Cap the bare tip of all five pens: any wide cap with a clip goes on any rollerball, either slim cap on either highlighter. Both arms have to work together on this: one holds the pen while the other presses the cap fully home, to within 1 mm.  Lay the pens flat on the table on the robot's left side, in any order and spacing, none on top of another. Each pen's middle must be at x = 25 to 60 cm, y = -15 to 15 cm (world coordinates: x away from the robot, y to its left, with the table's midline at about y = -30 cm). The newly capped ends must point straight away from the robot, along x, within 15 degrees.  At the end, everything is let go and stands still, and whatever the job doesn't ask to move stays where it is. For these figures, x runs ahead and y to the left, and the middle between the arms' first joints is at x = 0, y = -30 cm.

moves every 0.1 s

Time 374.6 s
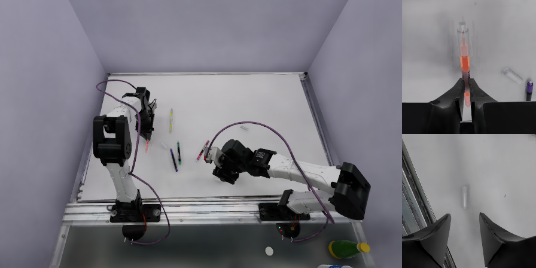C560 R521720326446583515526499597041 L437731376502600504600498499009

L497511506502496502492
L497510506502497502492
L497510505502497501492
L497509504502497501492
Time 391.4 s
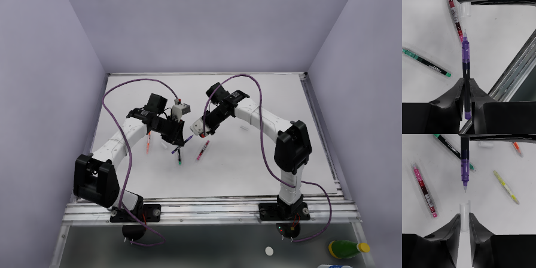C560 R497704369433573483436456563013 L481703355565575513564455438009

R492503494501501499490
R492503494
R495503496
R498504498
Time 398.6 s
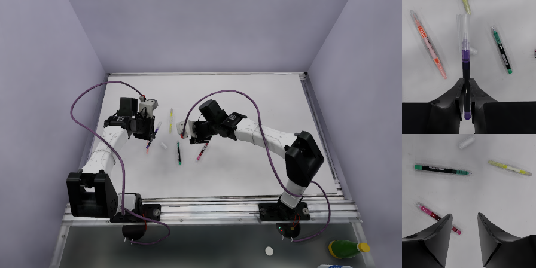C560 R490706363429569515483464592037 L447708367530583547594483471009

R491497506498521505500 L461531513502481509492
R490496507498522506500 L461533515502481509492
R491498506498522506500 L461535515502481509492
R491499506498523506500 L463541514501481509492
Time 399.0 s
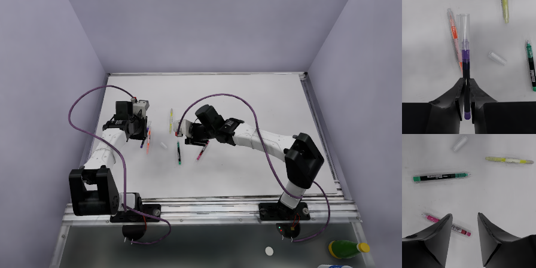C560 R488707363431568523499467594037 L437714371517583553598490484009

R490498507498524506500 L464544513501482509492
R491497508499522506500 L470539511502484508492
R491499507498524506500 L477539507501488505492
R491503506498527506500 L485538504501492503492
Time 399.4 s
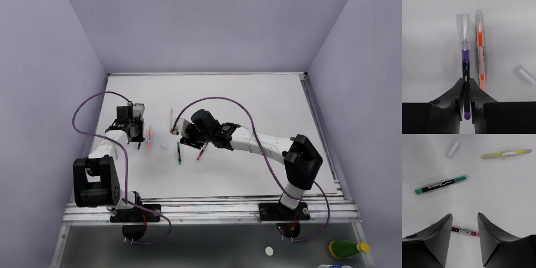C560 R485706362434567535521471593037 L429725375504583556600498497009

R490506505497530506500 L491535501501494502492
R490509505496532506500 L494532498500495501492
R490512507495533506500 L495524497500496501492
R491516509495534505500 L496517498500496500492
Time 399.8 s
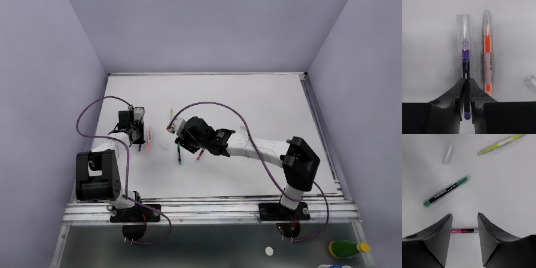C560 R483708359442566548545477586037 L428731376502582557600499498009

R489515510495534505500 L496514496499497500492
R487511509496534506500 L497514494497497500492
R488509508496534506500 L497515491496497500492
R491512507496534505500 L497515490496497500492
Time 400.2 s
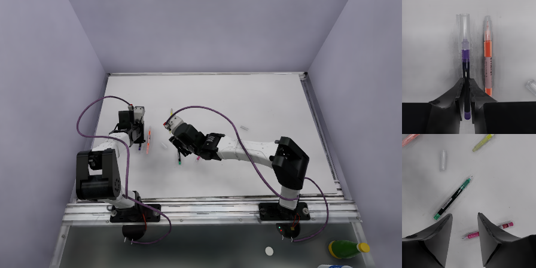C560 R479710359452566558566484574037 L428731377502581559600499499009

R494516506495535503500 L497514490496497500492
R496519505495535502500 L497513491496497500492
R497520504495535502500 L497509494497497500492
R499521504496533501500 L498504498
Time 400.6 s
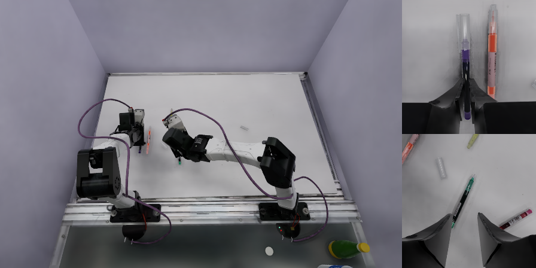C560 R475713358467568566587493550037 L427735375500583556600499501009

R502518504497526500500
R504517505498523499500
R505516505499521498500
R502515505499520498500
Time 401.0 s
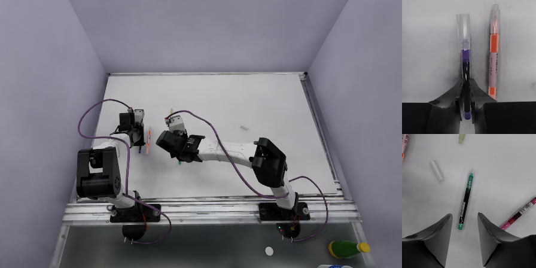C560 R474715358477570568594498534037 L427735375500583556600499502009

R501516503499518497500
R503517502499517496500
R504517503499517496500
R505515504501513496500
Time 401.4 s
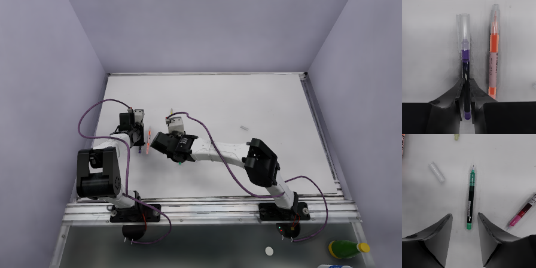C560 R472718357486573567598502518037 L427735375500583556600499502009

R507513505502509495500
R508511505502506494500
R507509506503504494500
R506509506503503494500
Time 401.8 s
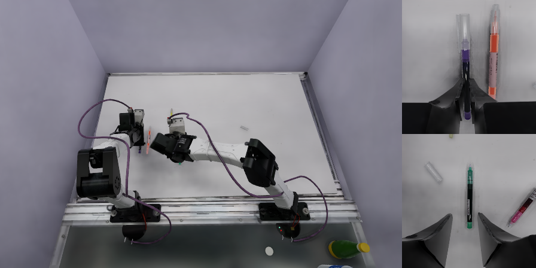C560 R473718357489573567599502514037 L427735375500583556600499502009

R504509507503502494500
R504508506503502494500
R503505504502501496500
R503501502
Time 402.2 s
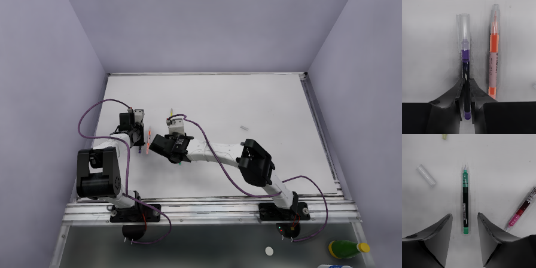C560 R474721358494572569599497512037 L427735375500583556600499502009

R501498501
R500497500
R499498500
R499498500
R499498499
R499498499
R499498499
R499498499
R499498499
R499498500
R499498500
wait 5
L500500500500501500515
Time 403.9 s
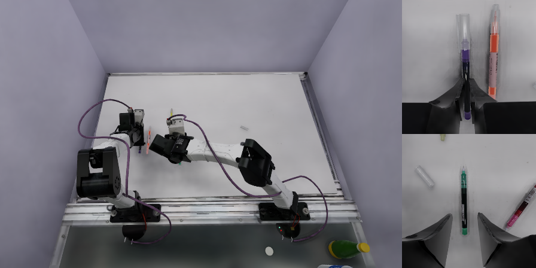C560 R474721358494572569599497511037 L427735375500583556600499502009

L500500500500501500515
L500500500500500500513
hold
hold
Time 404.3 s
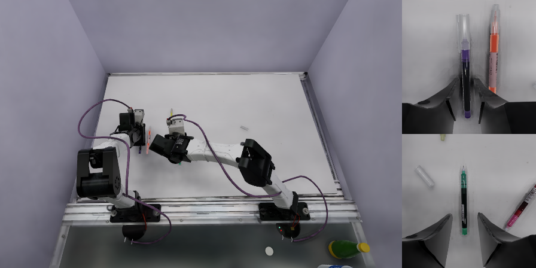C560 R474721358494572569599496512037 L427735375500583556600499502023

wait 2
L500499500
L500498500
L500489500
L500480500
L499462500500502500500
L498443503502503501500
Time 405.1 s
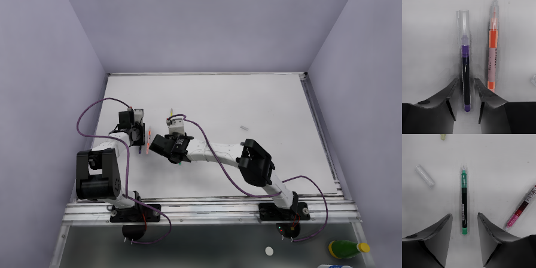C560 R474721358494572569599497512037 L427731374500584554600499502023

L492431500502509501522
L487429492499516502522
L484436483495523502516
L486443477492528502500
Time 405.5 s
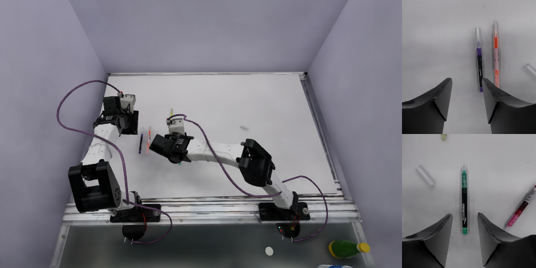C560 R474721358494572569599497512037 L420708376502582558600503493044

L489451474490532501500
L491455473490534500500
L492464474490535500500
L493472474489536499500
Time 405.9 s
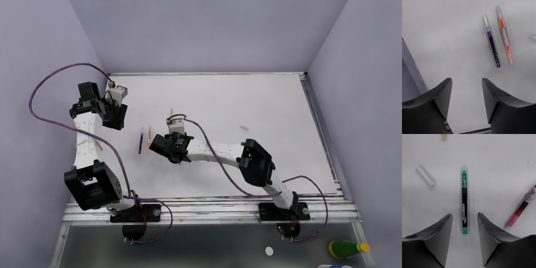C560 R474721358494572569599497512037 L412692373511585552594507468044

L495479474490536499500
L494481475491536498500
L499487478493530497500
L504492481494525496500
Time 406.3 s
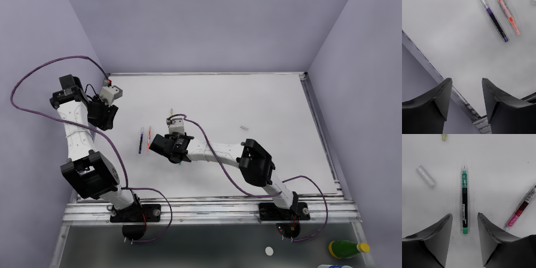C560 R474721358494572569599497512037 L406686368521589541582507443044

L508496484495520496500
L510497489497514495500
L509497493498509495500
L509497496499506495500
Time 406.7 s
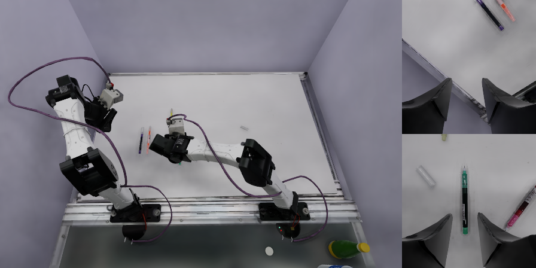C560 R474721358494572569599497512037 L406686366525590535575505434044

L509497497500504495500
L508497499500503495500
L508497499500502495500
L507497499500502496500
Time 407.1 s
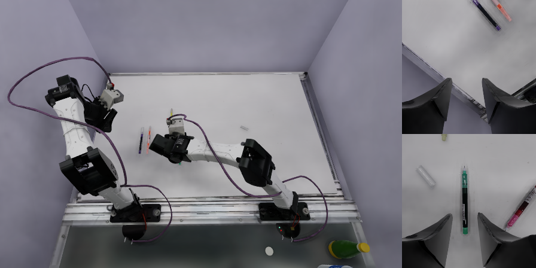C560 R474721358494572569599497512037 L407686365527590534573503432044

L505498499500501497500
L503499499
hold
hold
